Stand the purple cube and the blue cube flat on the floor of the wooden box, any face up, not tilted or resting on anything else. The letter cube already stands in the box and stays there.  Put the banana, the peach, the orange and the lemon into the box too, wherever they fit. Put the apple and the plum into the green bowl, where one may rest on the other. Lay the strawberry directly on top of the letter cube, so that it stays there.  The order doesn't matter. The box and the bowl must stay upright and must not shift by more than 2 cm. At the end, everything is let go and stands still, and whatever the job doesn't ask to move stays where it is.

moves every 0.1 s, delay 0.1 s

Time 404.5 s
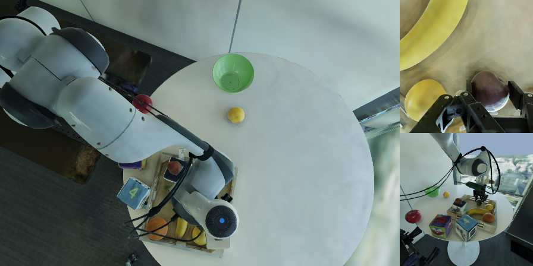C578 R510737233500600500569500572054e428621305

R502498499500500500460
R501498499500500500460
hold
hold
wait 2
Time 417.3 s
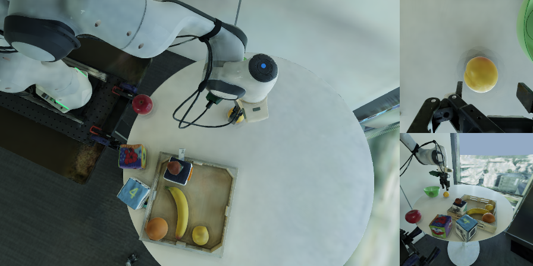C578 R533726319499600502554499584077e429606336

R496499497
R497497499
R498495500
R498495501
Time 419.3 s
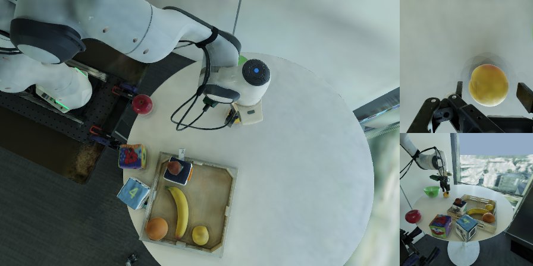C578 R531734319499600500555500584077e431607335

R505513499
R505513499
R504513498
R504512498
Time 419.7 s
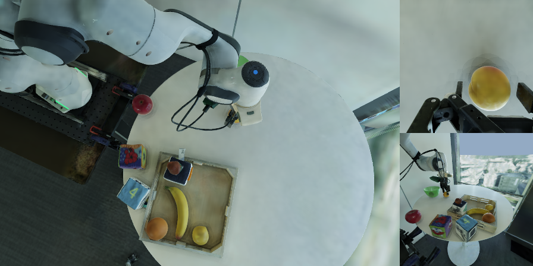C578 R531736319499600500555500584077e432608335

R504510498
R504507498
R505506498
R505505498
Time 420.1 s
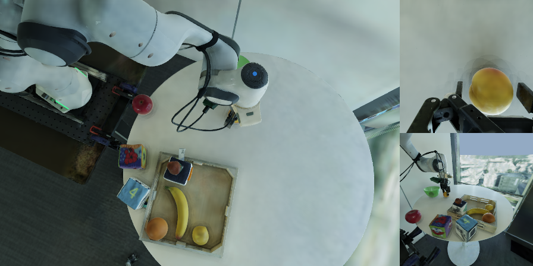C578 R531738319499600500555500584077e432609335

R505504499500501499460
R505504499500501499460
R504502499500500499460
R503500499500500500460
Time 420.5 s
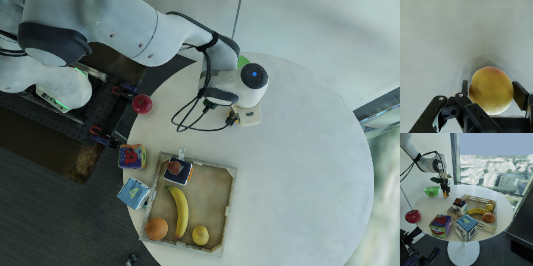C578 R532738319500600500555500583060e433609335

R502500499500500500460
R502501500500500500460
R502501500500500500460
R502501500500500500460
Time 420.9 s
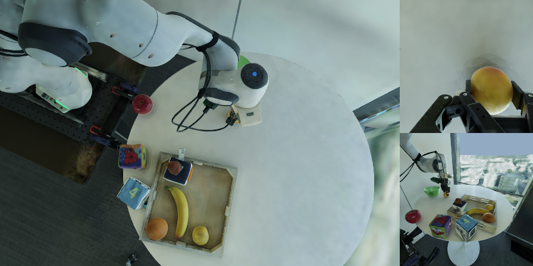C578 R532738319500600500555500583055e433609335

hold
hold
hold
hold
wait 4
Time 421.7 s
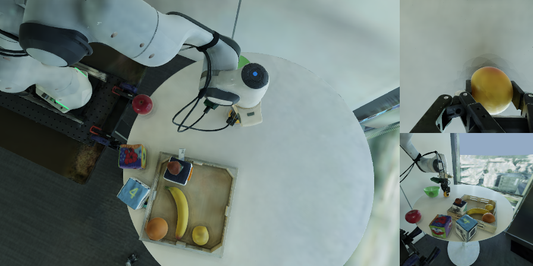C578 R533738318500600500555500583055e433610335

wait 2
R499491499
R498481499
R494469493500498501490
R488458488500495501490
R475450474500490501490
R463446463500486501490
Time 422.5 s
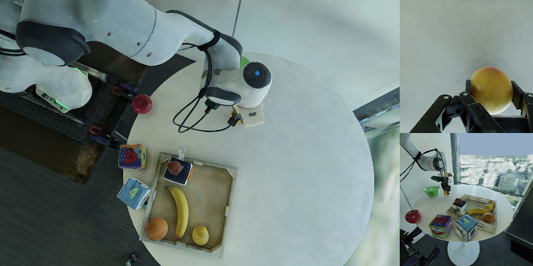C578 R533734316500600499554500584055e431608335

R456452458501485501490
R452460459501485501490
R452468465501485501490
R454474470502484501490
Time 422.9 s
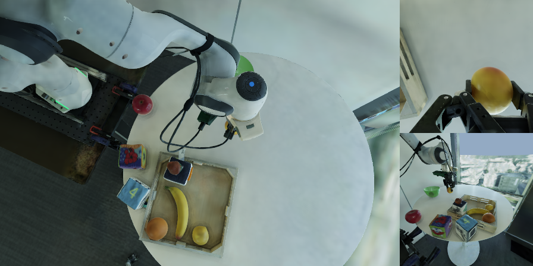C578 R526722303500600499543501590055e424602332

R455477472502484501490
R456477473502484501490
R457478472502483500490
R457478471502483500490
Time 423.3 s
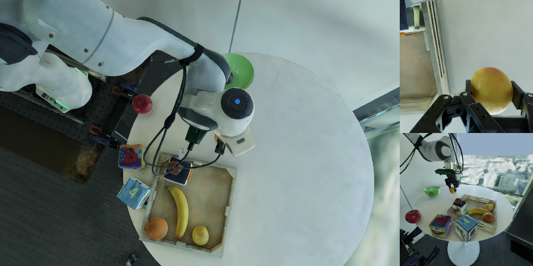C578 R517718291500600498530502595055e417598330

R457478472502483500490
R458478472502483500490
R458479473503483500490
R459479474503483500490
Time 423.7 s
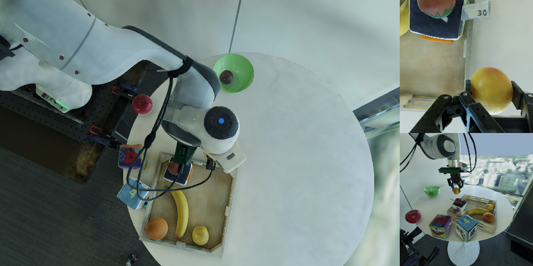C578 R507715279499600498515502599055e412595328

R460479474503483499490
R460479474503482499490
R461480474503483499490
R461481474503483499490
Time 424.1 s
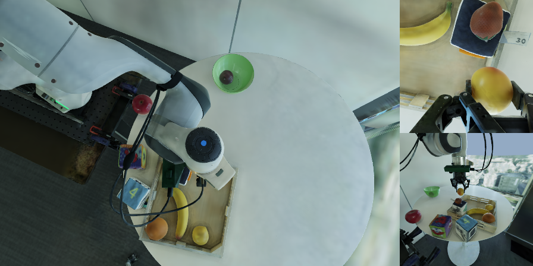C578 R498711268499600498500502600055e408593327

R462483474502483499490
R463484475502483499490
R463488475503484499490
R463491474503484499490
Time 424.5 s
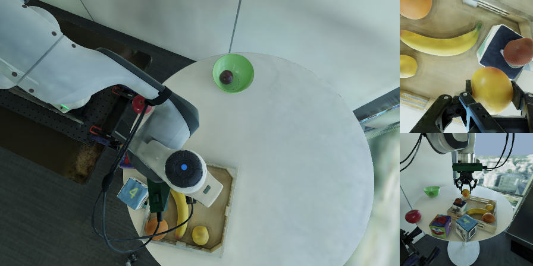C578 R489709256498600498485502599055e404592325

R463493474503484498490
R465500475503485498490
R467507476503485498490
R474510481502487498490
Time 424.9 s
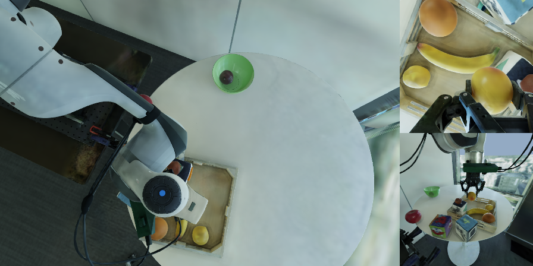C578 R479709246498600499471501596055e402592322

R479519483502488498490
R483527483501488497490
R487535486501488497490
R489539489501489497490
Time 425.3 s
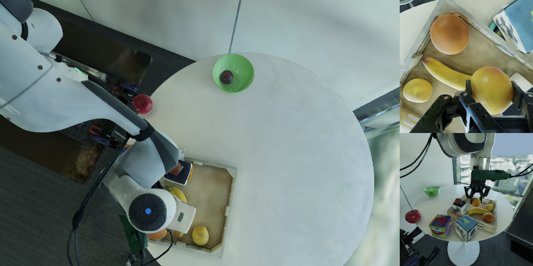C578 R471716239497600499461500592055e403594318

R493529494501492497490
R497525497501494497490
R499520499501496496490
R500517500501497496490
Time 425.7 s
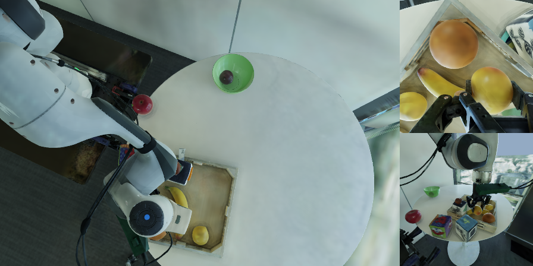C578 R469727236497600500455499589055e406598314

R500515501501498496490
R500508501501498497490
R500506502501498497490
R500504502500498497490
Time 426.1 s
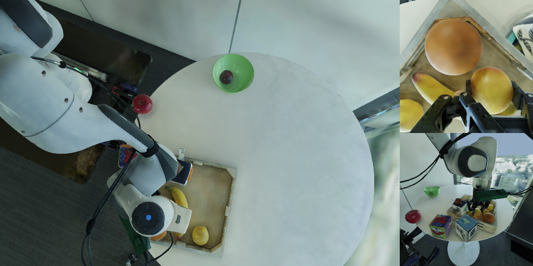C578 R469733236497600500455499589055e408600311

R501504502500498496490
R501505502500498496490
R500503503501498497490
R500503503501498497490
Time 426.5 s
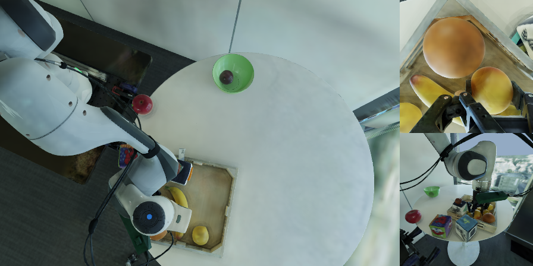C578 R469735235497600499455499589055e409601310

R500503503501498497490
R501501502501498496490
R501500502501498496490
R501500502501499496490
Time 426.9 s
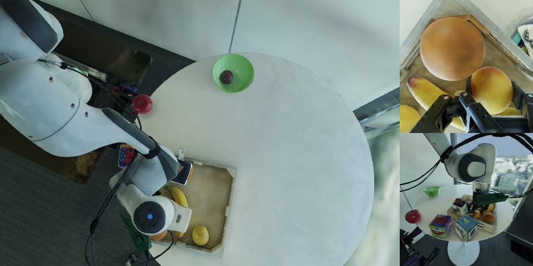C578 R469737235497600500454499589055e409602310

R501500503501499497490
R501500503501499497490
R500500503501498497514
R500500504500499498513
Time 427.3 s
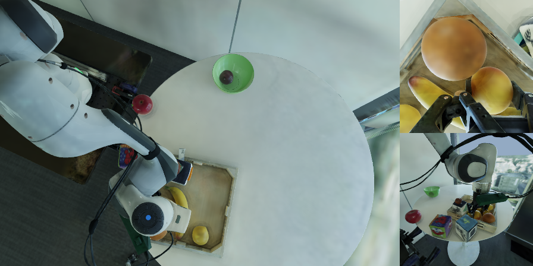C578 R469737235498600500454499589055e409602310

R499500504500499499513
R499499505500500499507
R500497503
R500495501
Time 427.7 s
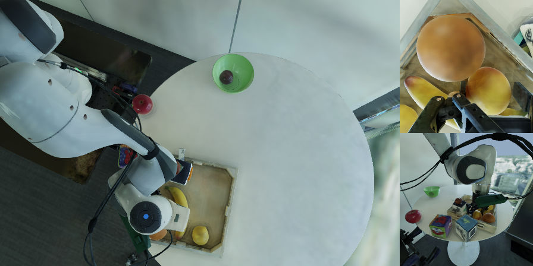C578 R469738236500600500453500588068e409602309

R500495500
R499495500
R499495500
R499497501
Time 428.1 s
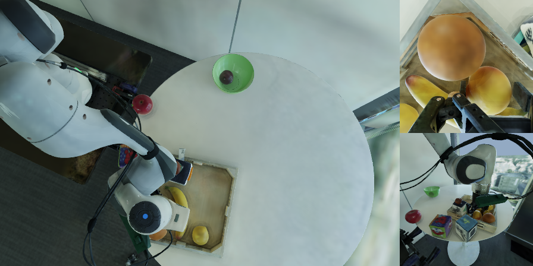C578 R469737236500600500454500589068e409601309

R499498502
R499500502
hold
hold
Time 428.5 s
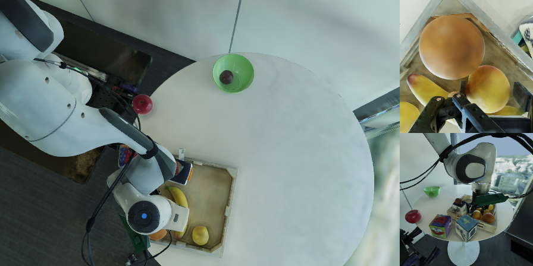C578 R469737236500600500454501589068e408601310

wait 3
R500486500
R500471500
R497458501501507501506
R494450502500515501506
R489453504500523501510
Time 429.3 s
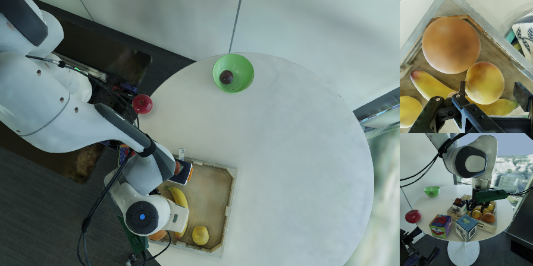C578 R469730237500600501456500590072e406598312

R483461505500527501505
R478473509500529501509
R475481512500529501505
R473488514500530501509
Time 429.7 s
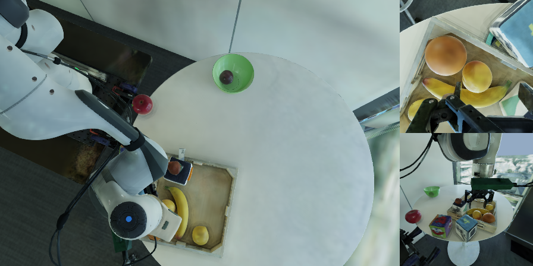C578 R465718237501600501479499598082e400593318

R473490515499530501505
R473492515499530501500
R472494515499530501500
R471496514499530501500
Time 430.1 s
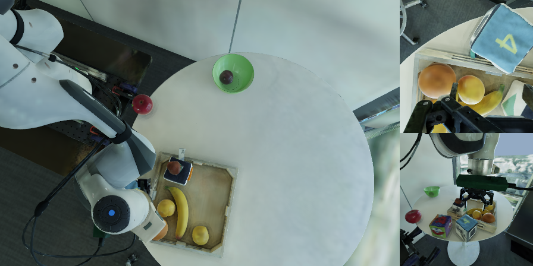C578 R457716241500600502507498600088e395590323

R472497512498529501500
R479498508497521501500
R483501506497518500500
R485503504497515501500
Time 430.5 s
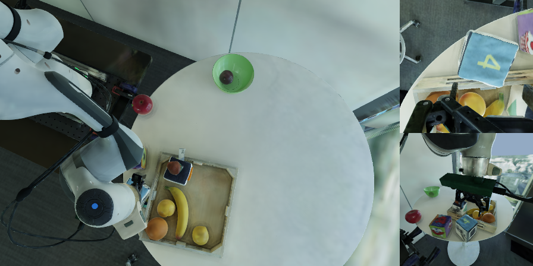C578 R449716246500600503532497595088e390588327

R486505503497514501500
R488505501496512501500
R490504500496511501500
R492502498496508501500
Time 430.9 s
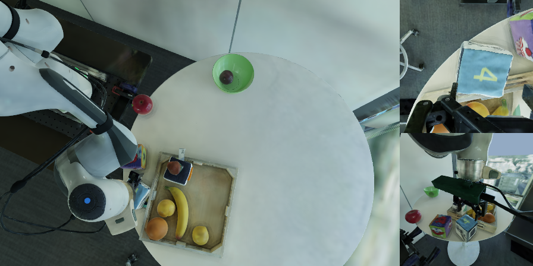C578 R445717248500600503543497590088e388587328

R494502497496506501500
R496504495497505501500
R496506495497504501500
R497505494497503501500
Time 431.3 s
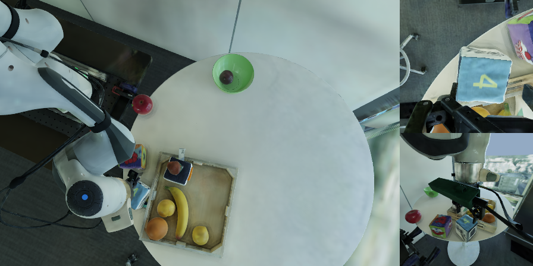C578 R443719249500600503548497588088e388587329

R499503493497503501500
R500502493497503501500
R501501492497502501500
R501501492497502501500
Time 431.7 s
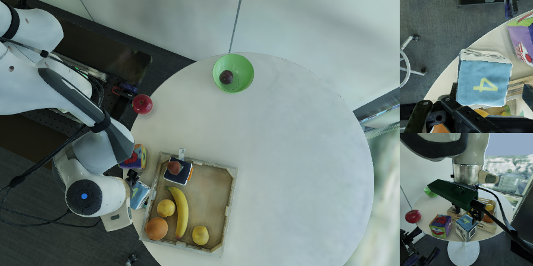C578 R443720250500600503549497587088e388587329

R501501492497502501500
R500501493497501501500
R500502495
R500502497
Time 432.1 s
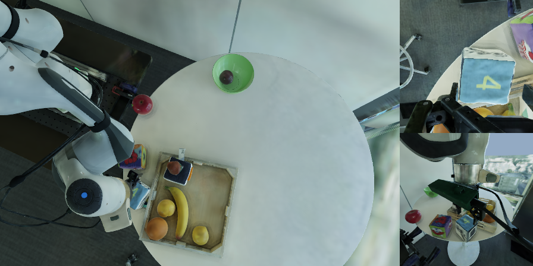C578 R443719248500600501550499587088e388587329

R500502499
hold
hold
hold
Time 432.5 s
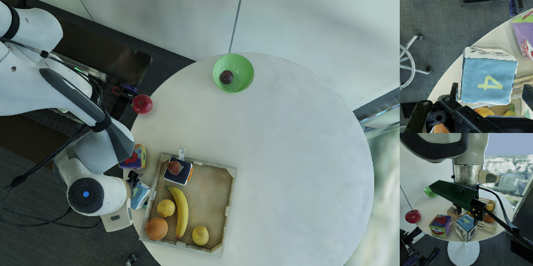C578 R443720248500600500550500587088e388587328

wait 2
R501503499500501500500
R501507499
R501514499
R501519500
R501521501
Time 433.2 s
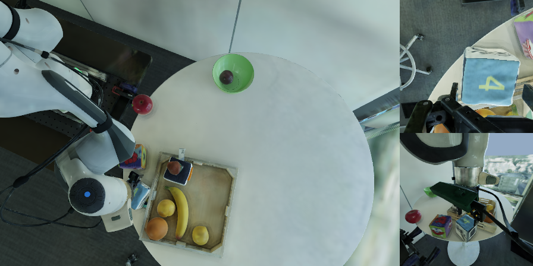C578 R443722247500600500550501586088e389587327

R501519501
R502516502
R502511502
R503509502
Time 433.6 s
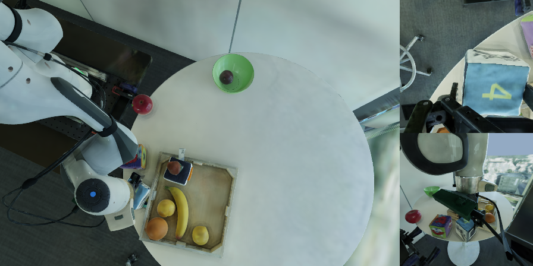C578 R442727247498600499550501587088e392588325

R503509502
R503509503
R503507503
R503505503
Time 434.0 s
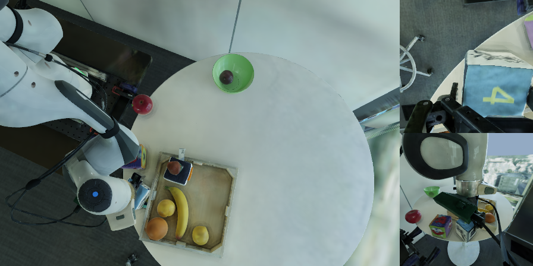C578 R442729247498600499550502586088e393589323

R503503503
R503501503
R503501504
R503501504
